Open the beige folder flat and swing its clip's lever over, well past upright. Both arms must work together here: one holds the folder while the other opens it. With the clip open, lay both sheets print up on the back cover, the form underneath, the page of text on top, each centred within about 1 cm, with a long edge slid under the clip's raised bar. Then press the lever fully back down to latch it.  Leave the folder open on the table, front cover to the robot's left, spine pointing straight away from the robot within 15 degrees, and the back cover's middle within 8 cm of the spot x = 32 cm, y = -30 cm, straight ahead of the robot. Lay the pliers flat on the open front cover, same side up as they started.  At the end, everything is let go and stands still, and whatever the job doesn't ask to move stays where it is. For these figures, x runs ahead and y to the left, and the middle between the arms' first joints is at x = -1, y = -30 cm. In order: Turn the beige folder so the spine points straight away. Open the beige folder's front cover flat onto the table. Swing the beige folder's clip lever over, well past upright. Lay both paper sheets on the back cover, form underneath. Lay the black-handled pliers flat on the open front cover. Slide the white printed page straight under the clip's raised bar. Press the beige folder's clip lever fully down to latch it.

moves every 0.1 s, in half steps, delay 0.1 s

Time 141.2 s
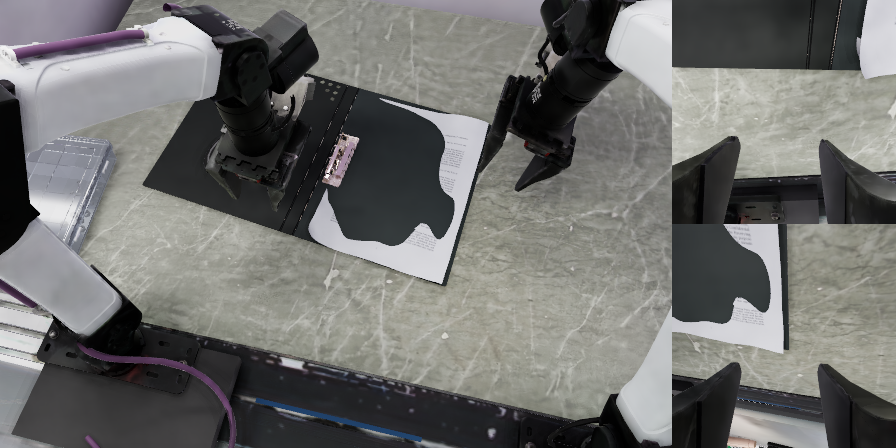C563 R556654348478597504590522463054 L475657342504599511594500465054

R504486491507494502500 L505474503508500498500
R502486493507496502500 L505476503508500498500
R503490495 L503484503
L499494502
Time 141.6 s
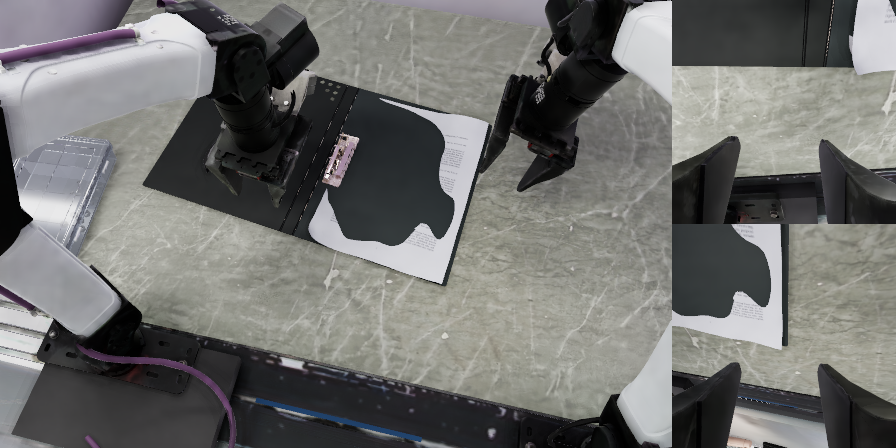C563 R556652347477597507591524466054 L476654343506599515594500465054

R502504500
R500506500
R498506500
R500506500
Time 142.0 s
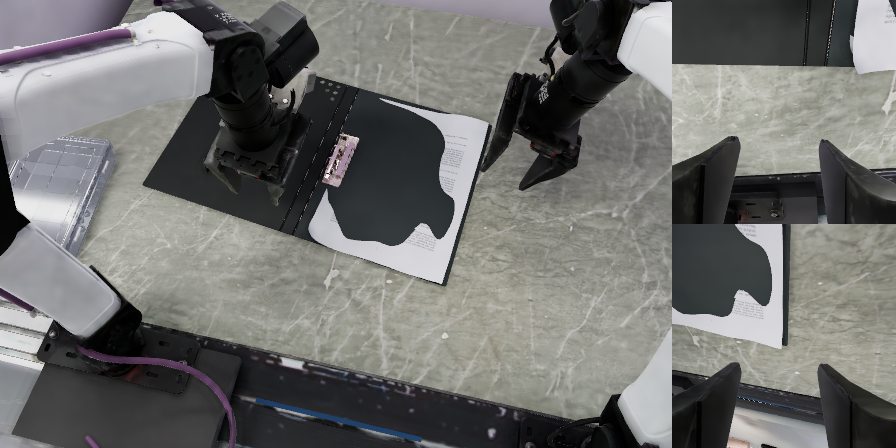C563 R556652347477597508591525467054 L476654342505599515594501465054

R500506500
R500504500
R500504500
hold
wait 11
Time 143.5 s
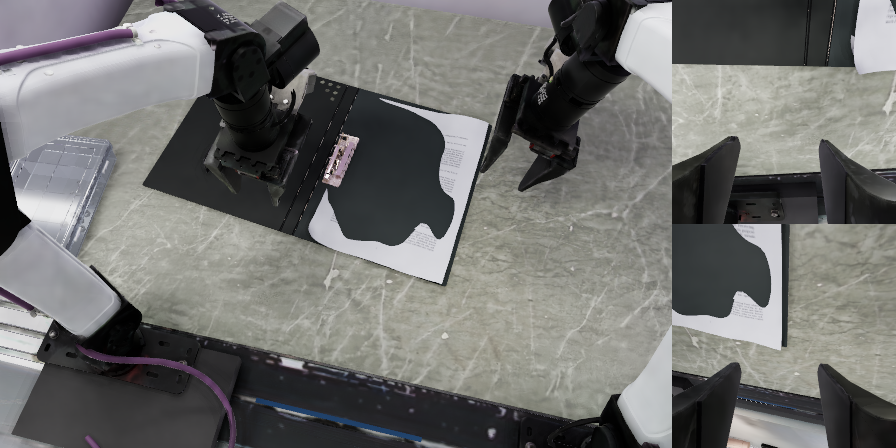C563 R556652347477597507591524466054 L476654342505599515594501465054

hold
hold
hold
hold
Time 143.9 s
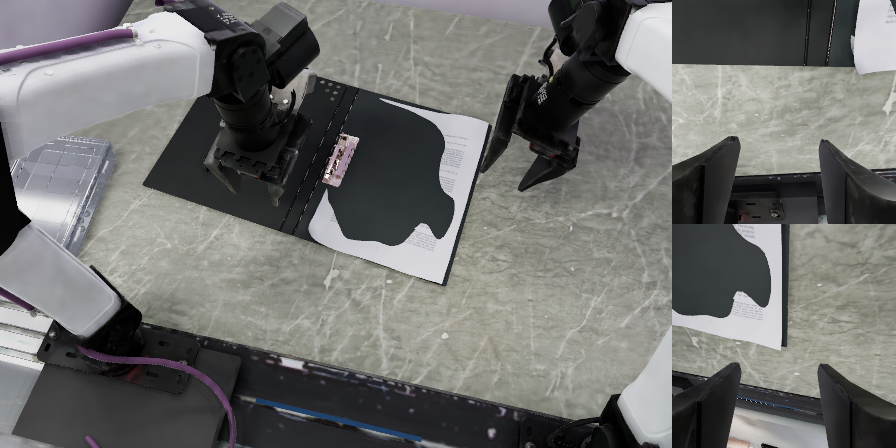C563 R556652347477597507591524466054 L476654342505599515594501465054

hold
hold
hold
hold
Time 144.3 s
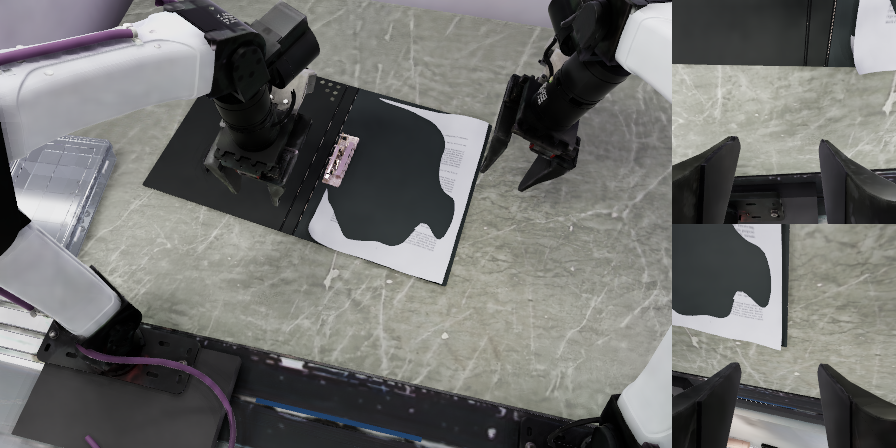C563 R556652347477597507591524466054 L476654343505599515594501465054

hold
hold
hold
hold
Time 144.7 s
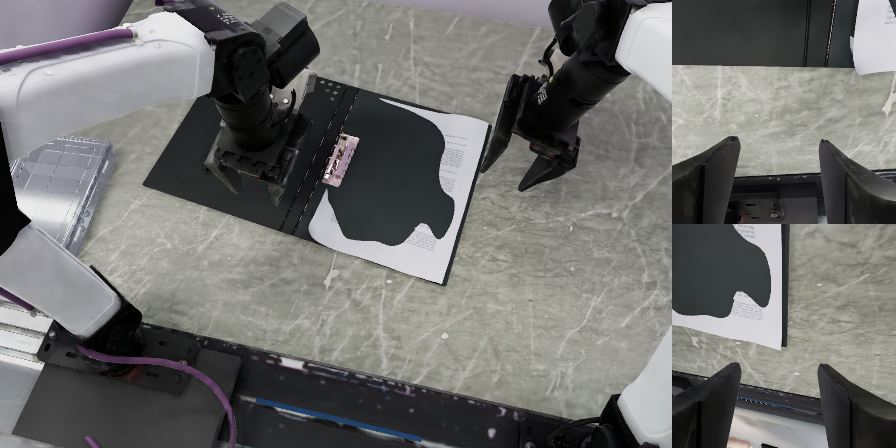C563 R556652347477597507591524466054 L476654343505599515594501465054

done
